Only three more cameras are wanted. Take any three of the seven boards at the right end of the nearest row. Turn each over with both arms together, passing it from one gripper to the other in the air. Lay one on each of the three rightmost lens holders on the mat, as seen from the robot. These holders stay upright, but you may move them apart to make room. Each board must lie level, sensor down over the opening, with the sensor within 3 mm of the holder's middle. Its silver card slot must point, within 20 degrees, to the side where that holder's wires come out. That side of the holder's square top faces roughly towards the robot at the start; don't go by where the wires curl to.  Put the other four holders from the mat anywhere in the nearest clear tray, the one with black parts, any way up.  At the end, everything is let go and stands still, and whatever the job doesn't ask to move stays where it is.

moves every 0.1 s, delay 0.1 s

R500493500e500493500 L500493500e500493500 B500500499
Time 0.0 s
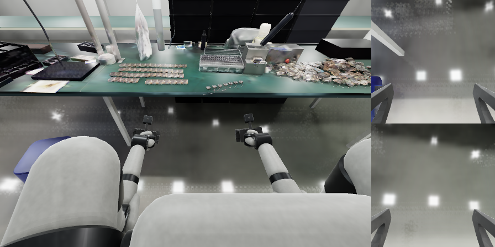C546 R587657385513566574598480500089e576603268 L446659383488567573598519499089e456604267

R501486499e500486500 L499485501e500486500
R501480499e500480500 L499479500e500480500
R501479499e500478500 L499477500e500478500
R500479499e500478500 L500477500e500478500
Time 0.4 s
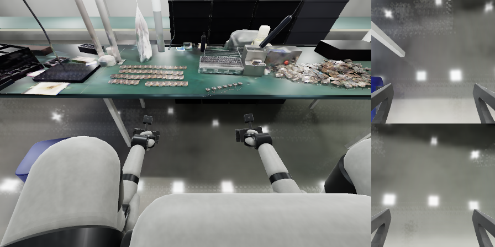C546 R585657384513566574598480500089e575604267 L444659381488567573598519499089e455604265

R500479499e500478500 L500478500e500478500
R501479499e500478500 L500478500e500478500
R501479499e500478500 L499477500e500478500
R501478499e500478500 L499477500e500478500
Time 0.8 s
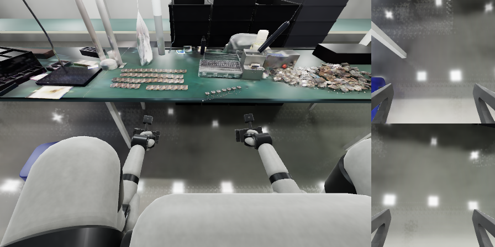C547 R587658381513566574598480500089e576605264 L446660379488567573598519499089e457605263

R501478500e500478500 L500477500e500478500
R500479499e500478500 L500478500e500478500
R500478500e500478500 L499478500e500478500
R500478499e500478500 L499477500e500478500
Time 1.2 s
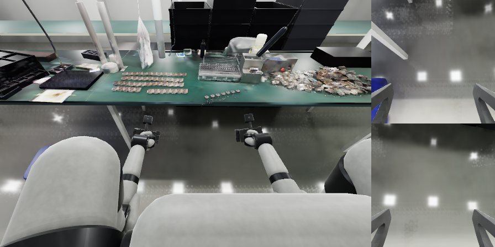C546 R591655381513566574598480500089e580602264 L449658378487567573598519499089e460602262

R500478499e500478500 L500477500e500478500
R501479499e500478500 L500477500e500478500
R501479499e500478500 L499477500e500478500
R500479499e500478500 L499477500e500478500
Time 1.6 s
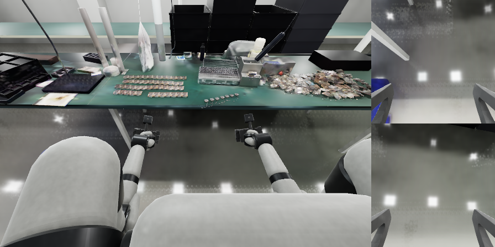C546 R587658381514566574598480499089e575605264 L446660381488567573598519498089e455605264

R500478499e500478500 L500478500e500478500
R501478499e500478500 L500478500e500478500
R501479499e500478500 L500477500e500478500
R501479499e500478500 L500477500e500478500
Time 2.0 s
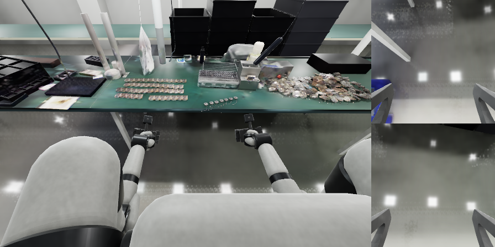C546 R586656382514566574598480499089e574602265 L445658381488567573598519498089e454603264

R501479499e500478500 L499477500e500478500
R500479499e500478500 L499478500e500478500
R500478499e500478500 L500478500e500478500
R501478499e500478500 L500477500e500478500
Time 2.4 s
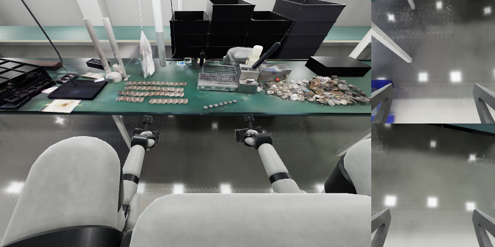C546 R588657381514566574598480499089e576604264 L447659380488567573598519498089e457604264

R501479499e500478500 L499477500e500478500
R500479499e500478500 L500477500e500478500
R500479499e500478500 L500477500e500478500
R501478499e500478500 L499477500e500478500
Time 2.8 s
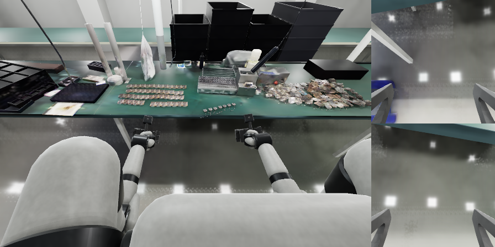C546 R587657382514566574598480499089e575604265 L445659381488567573598519498089e455604265

R501478499e500478500 L499478500e500478500
R501479499e500478500 L500478500e500478500
R501479499e500478500 L500477500e500478500
R500480499e500479500 L500478500e500479500
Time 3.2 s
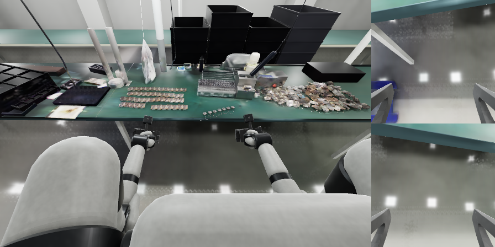C546 R586654383513566574598480501089e576602266 L444657379487567573598519500089e456602263

R500487499e500486500 L500485500e500486500
R501493499e500492500 L500492500e500492500
R501498499e500497500 L499497500e500497500
Re500498500 L499498500e500498500
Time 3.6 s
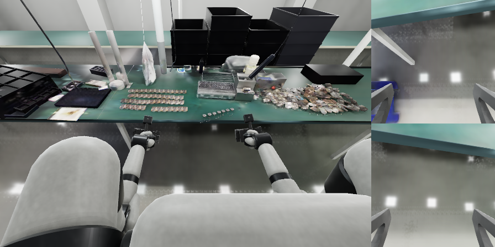C546 R587658383514566574598480499089e576605266 L446660381488567573598519498089e456605265

Re500499500 L499498500e500498500
L500498500
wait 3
R496499498499497499500 L500499499499502501500
R493499496498495498500 L502498498498504501500
R490499494496492497500 L502498497497507501500
R488501491495490496500 L505497497497509502500
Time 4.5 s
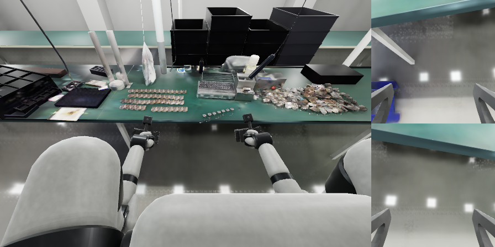C546 R586657383512567574598479504089e577604265 L446661381490568572598520496089e454604265

R485501488494487494500 L505496497496512503500
R483500486493484493500 L506496496494514504500
R480501485492483493500 L505494496494515505500
R483500486492483493500 L504494496494515505500
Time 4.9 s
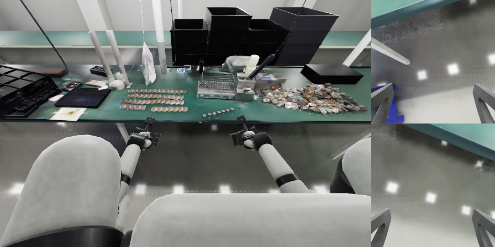C546 R578659378502573569593474524089e583602264 L448661379499573569595522478089e448602264

R482497488493483493500 L504495494494515504500
R483496489494483492500 L503495494494515505500
R482498488493482492500 L504495495494515505500
R483498487493483492500 L504495495494515505500
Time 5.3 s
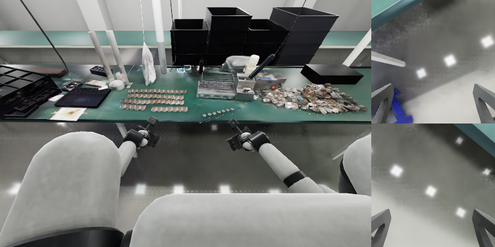C546 R569660372493579560582470549089e591597264 L451660376509579561587523457089e440596265

R484496489494483492500 L503494495494515505500
R483496489493483493500 L503494495494515504500
R483496489493483493500 L504494495494515504500
R484495490494483492500 L504494496495516505500
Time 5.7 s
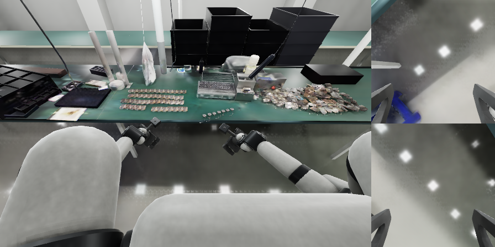C546 R560660366487586549564469571089e596591268 L453659374517584551575522438089e434590268

R483496490494483492500 L504496495495516505500
R484497489493484492500 L501497494494515505500
R485497489493484492500 L501496494494515504500
R485497490493483492500 L502495496494515504500
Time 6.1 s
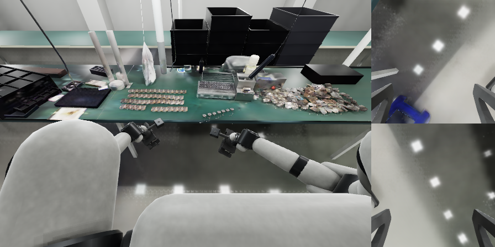C546 R550660360484592537541472587089e598584275 L456658371523589540559520422089e430583272

R484497491494483493500 L502496495494515505500
R483496492494483493500 L503496495494515505500
R478496491494483494500 L503496495494515504500
R477495491494482494500 L502496495494514504500
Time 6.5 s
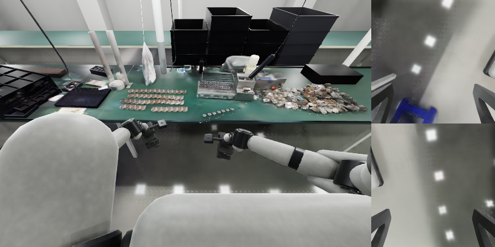C546 R544661354488596523516479596089e597577281 L459658369525593527540515410089e429578276

R478495491494482494500 L502496494494514505500
R478496491494483494500 L503497494494515505500
R479496492495484494500 L503496495494514504500
R481496493495486495500 L502496496495512503500
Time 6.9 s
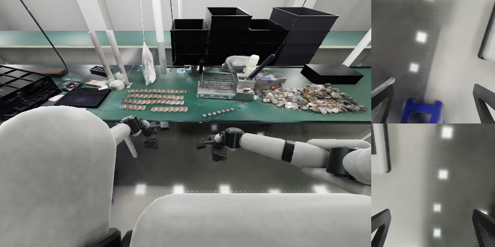C546 R536661349492599511491488599089e594573287 L460657366524596513520508402089e429574279

R485497495496489496500 L505497497497510502500
R492497499498493498500 L503498498498506501500
R493498498498494498500 L502499497498505501500
R494499496498494497500 L502499498498505502500
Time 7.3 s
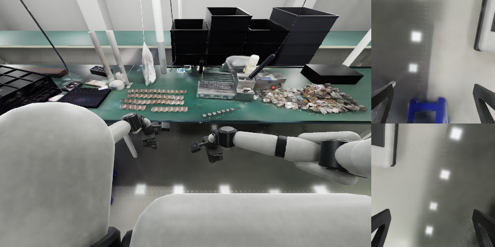C546 R531661347495600505478494597089e590571291 L461656365523597507509505401089e429572281

R492498496498493498500 L503499498497505502500
R491497497498494499500 L504498498497505501500
R494498498498495498500 L503498498498505501500
R493499497498494497500 L502498498498505502500
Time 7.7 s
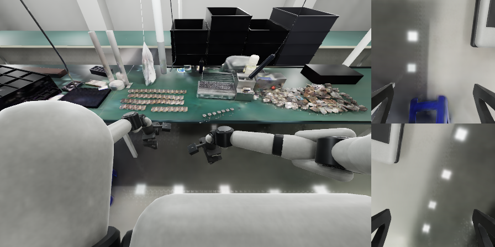C546 R528661345498600502471498596089e588570292 L461656365522598503503502400089e430571282

R494498497499495498500 L502499497498504501500
R496497499500497499500 L502498499
R499498501
hold
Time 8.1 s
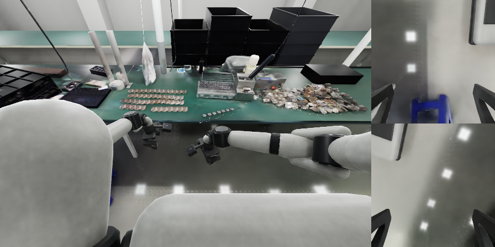C546 R527661344500600500467500594089e587569293 L462656364521598500500500400089e430571283

hold
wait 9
B505500500
B510499500
B515499500
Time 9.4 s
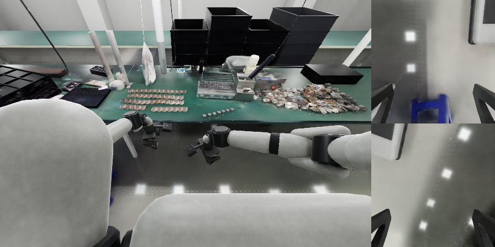C546 R526661345500600500466500594089e586569294 L462656364521598500499500400089e430571284

R500498500 B518498500
B519498500
B520498500
B520497500
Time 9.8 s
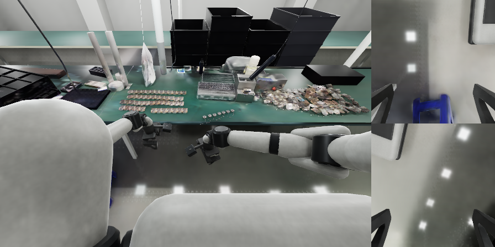C546 R528661345500600500466500594089e588570294 L464657365521598500499500400089e432571284

B520497500
B519497500
B519497500
B519497500
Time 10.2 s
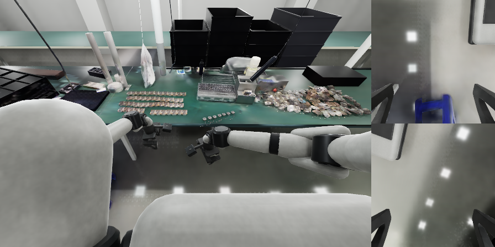C546 R527660345500600500466500594089e586569294 L462656365521598500499500400089e430570284

B519497500
B519497500
B519497500
B519497500
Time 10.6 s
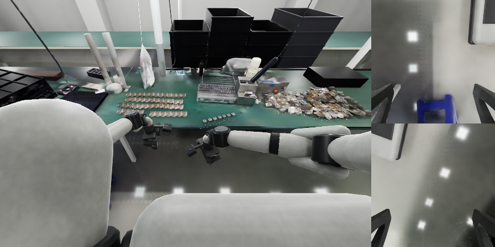C546 R526660344500600500467500594089e585568292 L461655364521598500498500400089e429569283

B519497500
B520498500
B520498500
B520498500
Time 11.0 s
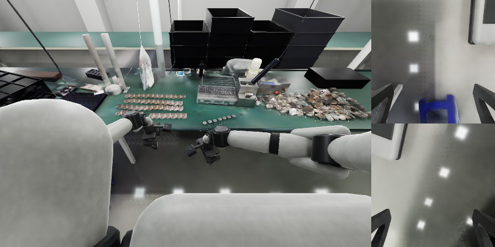C546 R525658349500600500465500594089e585566299 L461653368521598500500500400089e430567287

B520497500
B519497500
B519497500
B519497500
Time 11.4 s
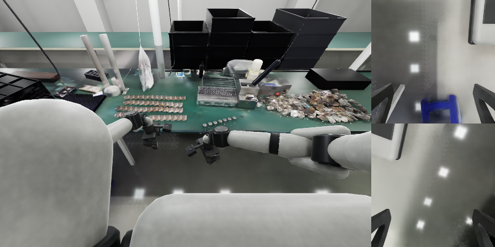C547 R525661344500600500466500594089e585570293 L461657363521598500499500400089e429571283

B519497500
B519497500
B519497500
B519497500
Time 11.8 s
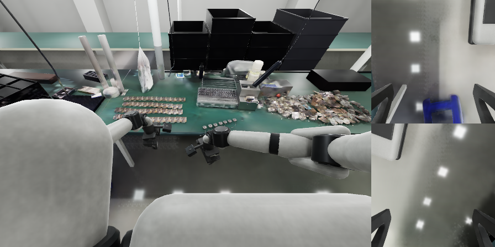C546 R526658346500600500467500594089e585566295 L461653366521598500498500400089e429568285

B519497500
B519497500
B520497500
B520497500
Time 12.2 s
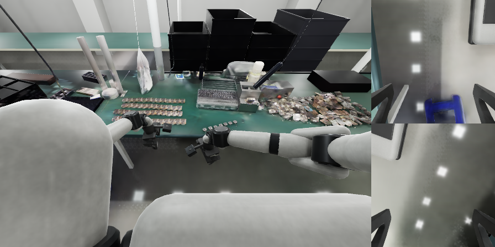C546 R527661340500600500466500594089e587569290 L463656360521598500499500400089e431570279

B520497500
B519497500
B519497500
B519497500
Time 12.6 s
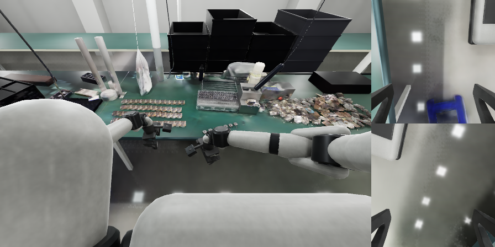C545 R525658347500600500465500594089e585566296 L460653366521598500500500400089e429568285

B519498500
B519498500
B519498500
B519497500
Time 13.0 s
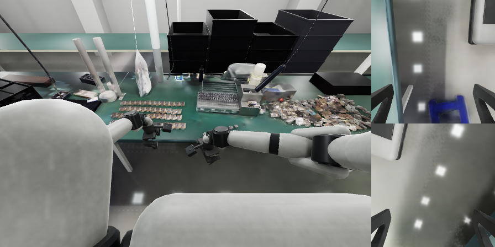C546 R527661346500600500467500594089e586569295 L462656366521598500498500400089e430571285

B520497500
B520497500
B520497500
B520497500
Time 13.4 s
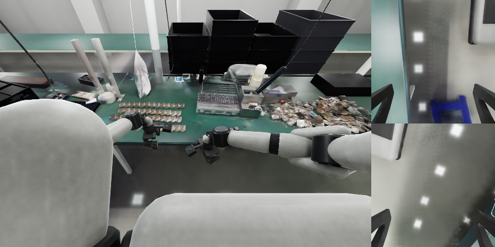C547 R524661344500600500466500594089e584569293 L460656364521598500499500400089e428571283

B519497500
B519497500
B519497500
B519497500
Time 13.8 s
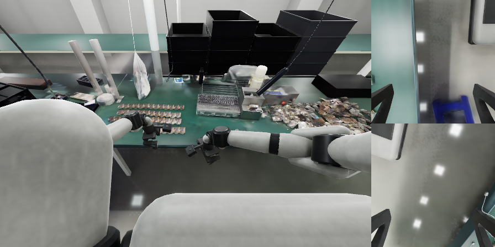C545 R524658342500600500466500594089e584567291 L459654361521598500499500400089e428568280

B519497500
B519497500
B519497500
B519497500
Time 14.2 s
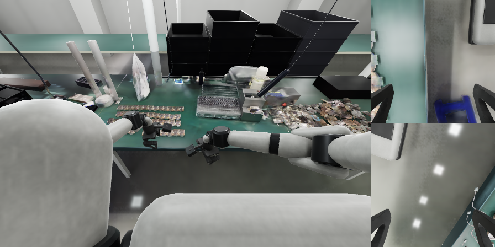C546 R524660345500600500467500594089e584569293 L460655364521598500499500400089e428570284

B519497500
B520497500
B520498500
B520498500
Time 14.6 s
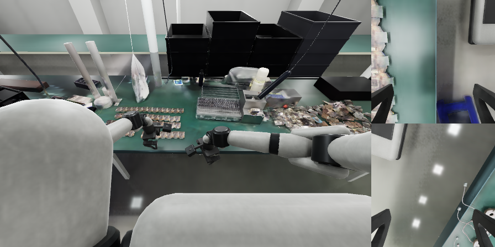C546 R528661345500600500466500594089e587569294 L463656365521598500499500400089e431571284

B519498500
B519497500
B519497500
B519497500
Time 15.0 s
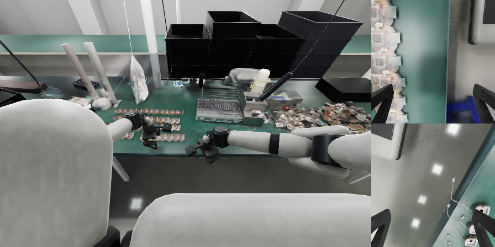C546 R524661339500600500467500594089e583569288 L459656359521598500499500400089e427570279

B519497500
B519497500
B519497500
B519497500
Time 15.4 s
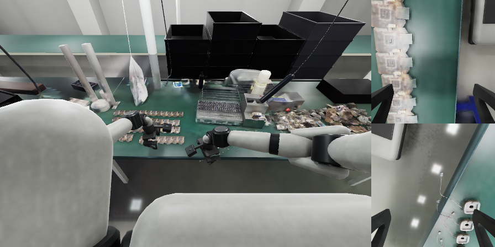C546 R527658346500600500466500594089e587566295 L463653365521598500500500400089e432567284

B520497500
B520497500
B520497500
B520497500
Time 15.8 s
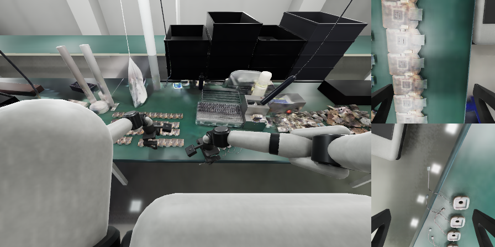C546 R525660346500600500466500594089e585568295 L461655366521598500499500400089e429570285

B519497500
B519497500
B519497500
B519497500
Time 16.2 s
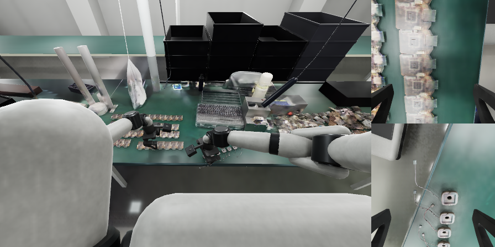C546 R525661344500600500466500594089e585569294 L461656363521598500500500400089e429570283

B519497500
B519498500
B514498500
B510498500
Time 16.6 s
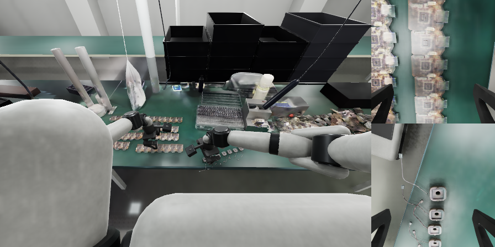C546 R527664343500600500465500594089e587572292 L462659362521598500500500400089e431574281

B505498500
hold
hold
hold
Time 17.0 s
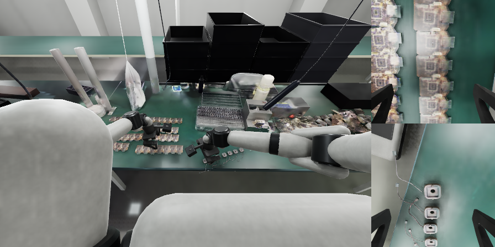C546 R525661344500600500465500594089e586569294 L461656363521598500500500400089e430570282

R500499495 L500499495 B506499500
R500499490 L500499490 B511499500
R500499487 L500500486 B516499500
R502499489 L499502484 B519499500
R502499489 L499502483 B520499500
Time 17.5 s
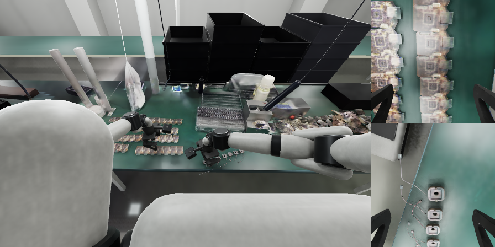C546 R525660341500600500464500593089e587569294 L461655362521598500499501400089e428569281

R501499488 L500501484 B520499500
R501500487 L501501484 B520499500
R501500487 L500502483 B519499500
R501500487 L500502483 B519499499
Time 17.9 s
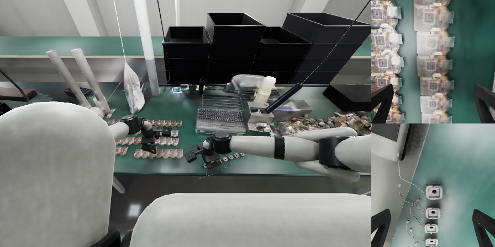C546 R526658335500600500465500594089e589566291 L462653356520598501498501400089e425566277

R501500487 L499502483 B519499500
R501500487 L500501484 B519499500
R501501486 L500501484 B520499500
R501500487 L500502483 B520499500
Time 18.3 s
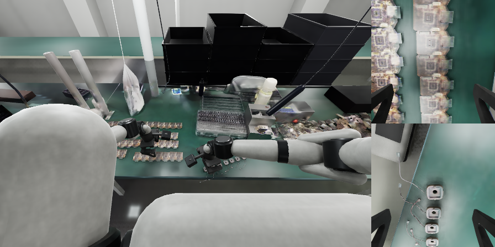C546 R526657330500600500465500594089e590566289 L461652350520598500498501400089e422564274

R501500487 L500502483 B520499500
R501500488 L500502483 B520499500
R501500487 L500501483 B519499500
R501500492 L500501488 B514499500
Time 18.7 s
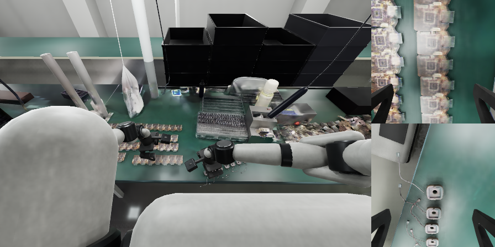C546 R525658327500600500466500594089e591566289 L461653348520598500497501400089e419563274

R501500498 L500501493 B509499500
L501501496 B505499500
L501501496
L501501496
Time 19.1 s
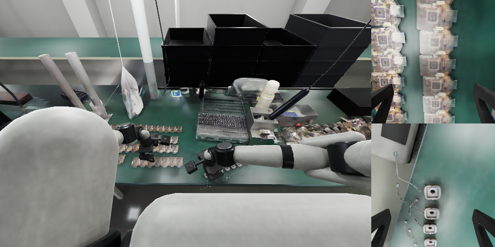C547 R525660323500600499465501594089e592568287 L461655344520598500498501400089e418564271

L501500496
L501499498
hold
hold
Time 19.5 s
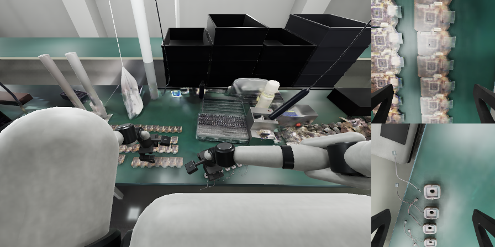C547 R525660323500600500466500594089e591568287 L461655343521598500498500400089e418564271

hold
R500509500500497501492
R499521501501494501492
R500532499500495500485
R497534498500497500485
R493519497499498501485
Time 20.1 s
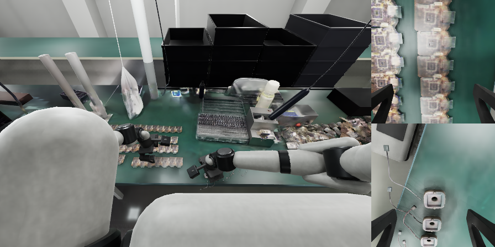C547 R527670323501600501461500592072e590571286 L461655343521598500498500400089e418564270

R494504500499499501485
R496498502500499501485
R496497501500499501485
R497497501500499501485
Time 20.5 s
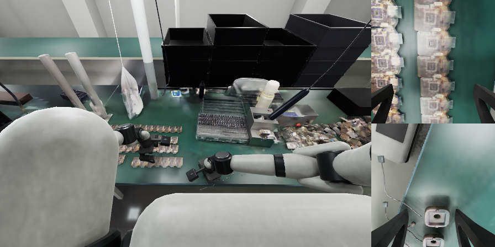C547 R526673322501600500461500592048e588574285 L461655343521598500498500400089e418564270

R497498501500499501485
R498498501500499501485
R498498501500500501485
R499498501500500500485
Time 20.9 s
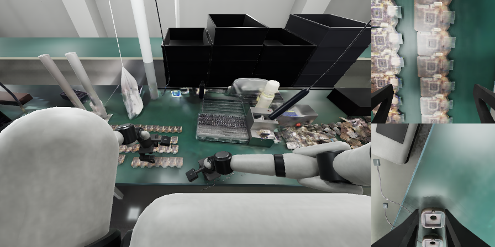C547 R526673322500600500460500592024e588574285 L461655343521598500498500400089e418564270

R500498501500500500486
R501488506501501500492
R503477513502501500492
R506468530504503500492
